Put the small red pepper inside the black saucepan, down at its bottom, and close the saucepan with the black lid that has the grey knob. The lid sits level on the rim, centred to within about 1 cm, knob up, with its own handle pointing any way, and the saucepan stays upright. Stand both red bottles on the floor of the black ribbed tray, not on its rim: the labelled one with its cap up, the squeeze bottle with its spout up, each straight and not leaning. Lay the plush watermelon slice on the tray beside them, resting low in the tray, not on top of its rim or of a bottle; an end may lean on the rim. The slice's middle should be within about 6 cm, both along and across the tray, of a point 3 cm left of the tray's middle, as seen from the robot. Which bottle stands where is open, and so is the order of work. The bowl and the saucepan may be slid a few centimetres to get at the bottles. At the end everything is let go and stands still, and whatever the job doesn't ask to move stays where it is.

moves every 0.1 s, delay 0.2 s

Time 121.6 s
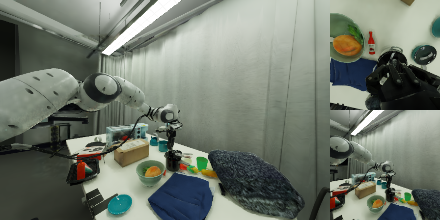C502 R513583439500600501531499595021e432489353

R501503502500500499520
R502502502500500499520
R502502502500500499520
R502502502500500499511
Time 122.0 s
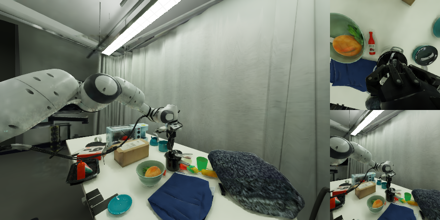C502 R512584439500600500531500595029e432489353

R502502502
R502502502
R502502502
R502501502
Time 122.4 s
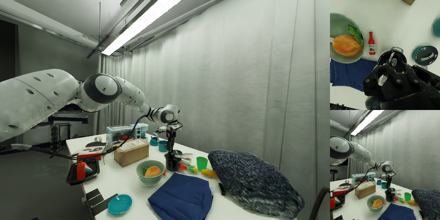C502 R513584439500600500531499595041e432489353

R501500502
hold
hold
hold
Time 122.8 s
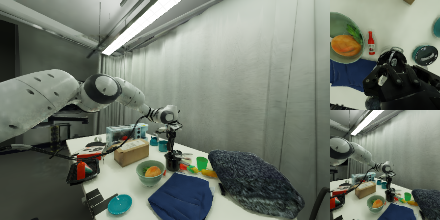C502 R512584439501600501531499595041e432489353

hold
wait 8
R498486499
R497471499
R483474493496503496500
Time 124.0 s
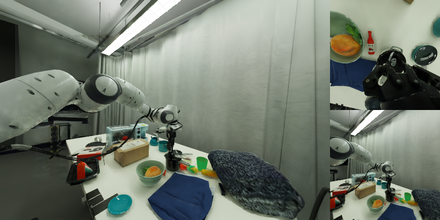C502 R513583440502600501531498595041e432489353

R467481486493504492500
R453492479489505490500
R445503475489505488500
R447508474490505488500
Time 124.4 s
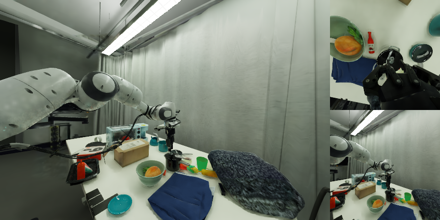C502 R507578440510599495534502594041e425485354

R455510472492505490500
R464508472494504492500
R474505474495503494500
R480503476496502495500
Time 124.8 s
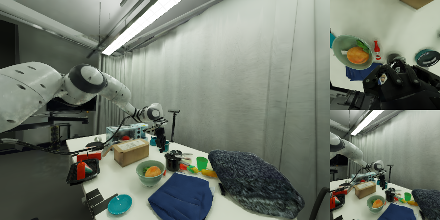C502 R495582437520597486539505592041e414481355

R483502479497502496500
R484501482498501497500
R484501483498501497500
R485500485
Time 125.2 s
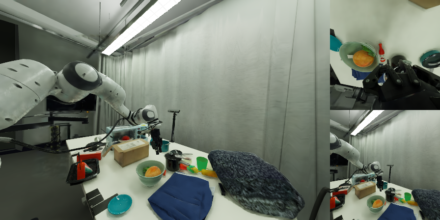C502 R491583434525595481542507591041e409479355

R485500485499500498500
R486500486499500498500
R488499486
R490499487
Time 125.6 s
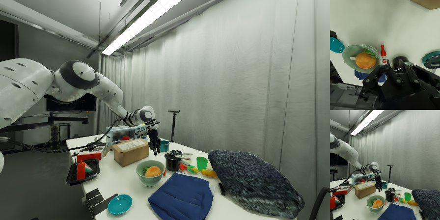C502 R488584433527594479543507590041e406478355

R493498488
R494497488
R495497489
R495497489
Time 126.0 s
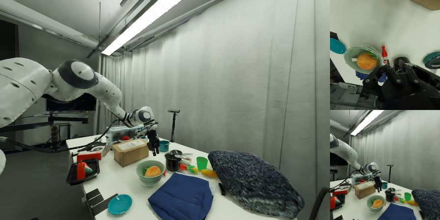C502 R487585432528594479543507590041e405478354

R494498490
R494500491
R495502494
R497503497
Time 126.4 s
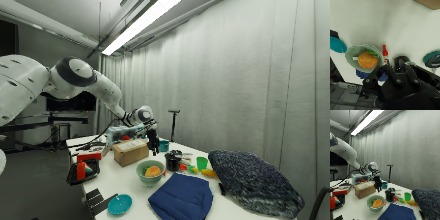C502 R487583430528594480543507590041e405475353

R499503500
R501502501
R502501502
R503501502
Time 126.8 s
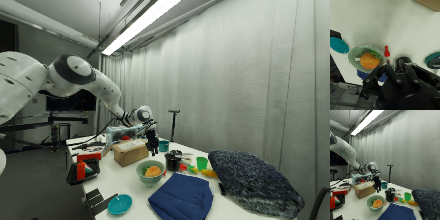C502 R485584429527594480542507590041e405474352

R503501502
R503501502
R503501502
R502501502
R502501502
R501500502
R501500503
R501508502
R501515501
R502522500
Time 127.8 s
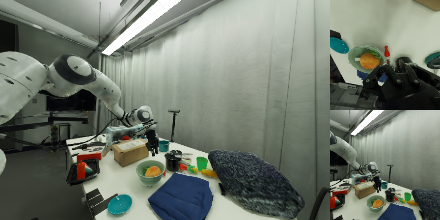C502 R486584430527594480542507590041e405475352

R502527499
R500525495
R499521490
R497514485
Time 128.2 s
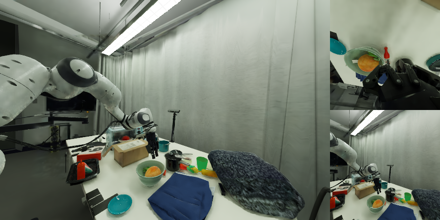C502 R486590429528594479542507590040e406477353

R495507481
R494503478
R493499475
R492496473
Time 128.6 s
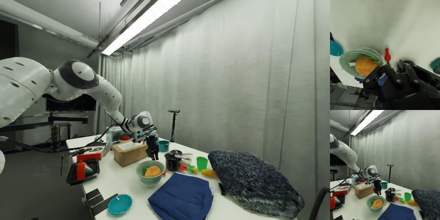C502 R487594427529593479542507590040e406477354

R491494471
R490493470
R490494470
R491494475
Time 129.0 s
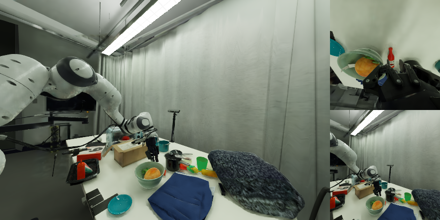C502 R487595422528594479543507590040e405475352

R492495481
R489496493
R486497502
R484498508
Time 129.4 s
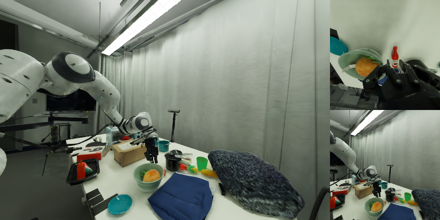C502 R485594419528594480543507590040e404473351

R486498508
R489498508
R492499507
R493500506
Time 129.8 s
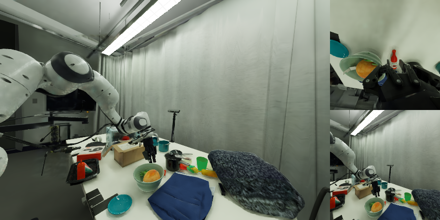C502 R482594422528594481542506591040e403473351

R493501506
R493502506
R492502506497502500500
R493501505497502500500
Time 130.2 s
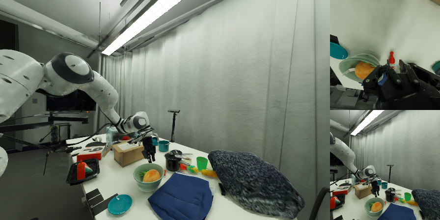C502 R481594425529594482541505591040e403473351

R494501502497502501500
R495501499498502501500
R496500497498502501500
R496500497498502501500
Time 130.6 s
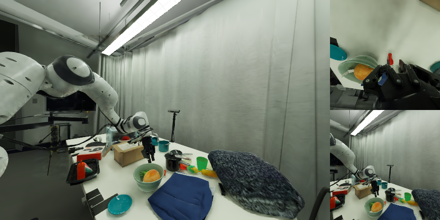C502 R480595427530594481541505591040e402475352

R496499497
R497499497
R498500498
hold
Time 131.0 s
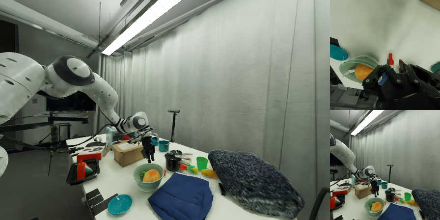C502 R479595426529594480542507590040e402475352

hold
hold
hold
hold
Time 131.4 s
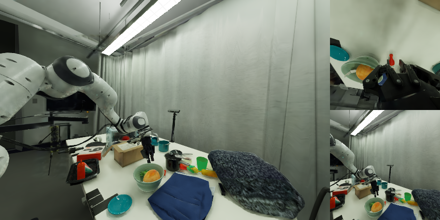C502 R479595426528594479543507590040e401475353

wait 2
R502510499
R504520497
R507530495500499501493
R510537495500499500493
R510532498502498500495
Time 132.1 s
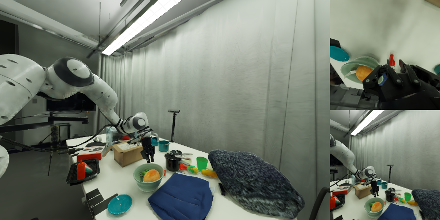C502 R479598424528593477544508589038e401477354

R508525500502498500500
R506516503503498501500
R504511504503498501500
R503506506503498501500
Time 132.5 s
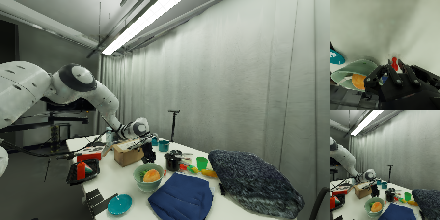C502 R481606422529593476545509589033e402481357

R502505506503498501500
R501504506503498501467
R501504506503498501467
R502504505503498501471
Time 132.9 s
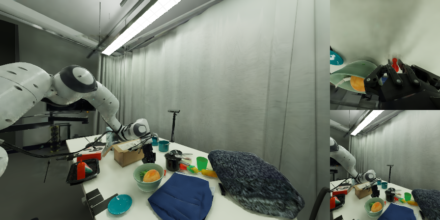C502 R482607422529593476544509589025e402482357

R502504505503498501481
R501503504503498501487
R500503502502499501488
R499502501501499501488
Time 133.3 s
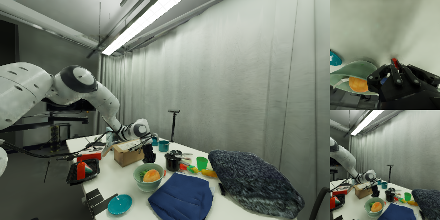C502 R482607423529593478543507590013e403482357

R498501499
R498500499
R498500499
R498499499
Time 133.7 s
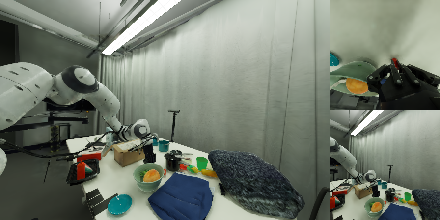C502 R483608424528594479543507590013e403482357

R496490500
R495481502
R493468504
R491456504
R491454502
R492456499497501499490
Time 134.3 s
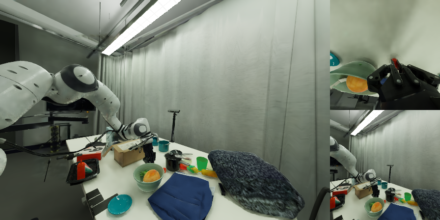C502 R481602427527594482542505591013e403479355

R496468495496501499490
R499480492496501498490
R502488491495500498490
R504492490495500497490
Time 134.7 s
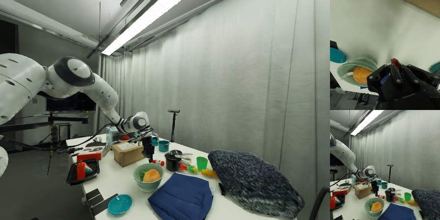C502 R478595428526595483542504591013e402475353

R503492490495500497490
R504492490495501497490
R503493493496501498490
R501495496498501498490
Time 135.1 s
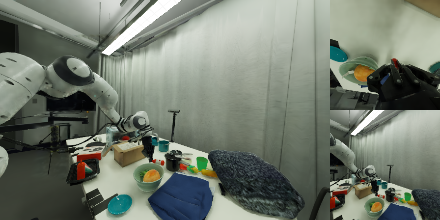C502 R479594427527594481542506591013e402475352

R501497499
R500498501
hold
hold
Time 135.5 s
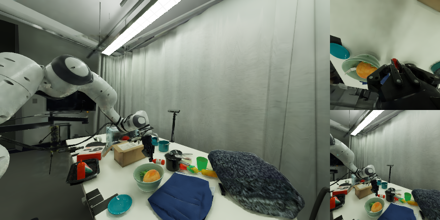C502 R479593426528594479542507590013e401475352

hold
hold
R497494505501500505490
R494487509502499510490
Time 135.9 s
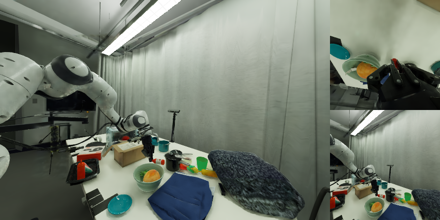C502 R479593426528594479543507590013e401474352

R484483511505499517490
R475482513507498524490
R467484512509497528490
R463485511510497530490
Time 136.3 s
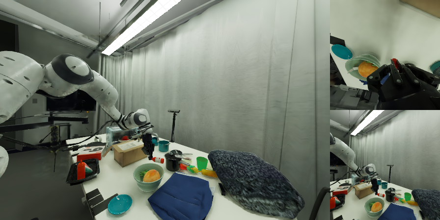C502 R476589428519596480543510590013e404473351

R461486510511497530490
R460487509511496529490
R458488507511496529490
R457489505511497529490
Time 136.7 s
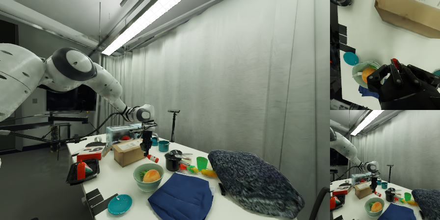C502 R466584429492599488538514591013e410469347

R455490502512497529490
R455490499512497528490
R452490494512498528490
R450490489512499528490
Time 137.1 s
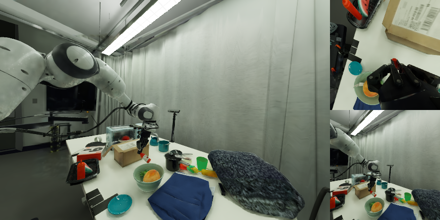C502 R452580429463593496531517594013e415467343

R463493490510499520490
R463494487510500519490
R460493485511500520490
R464494487510501518490
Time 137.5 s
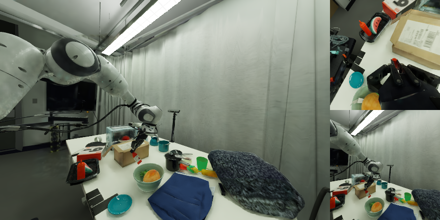C502 R441578426444583501526517595013e417465340

R463494484510501518490
R461493482510502519490
R464494483510502517490
R462494481510502518490
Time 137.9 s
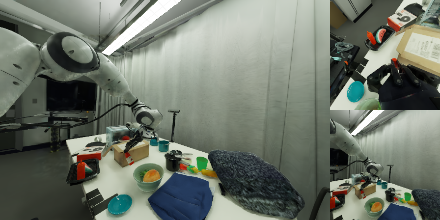C502 R431576423431573504522515596013e418463337

R460493479510503519490
R463494481510503518490
R463494480510504518490
R461494479510504518490
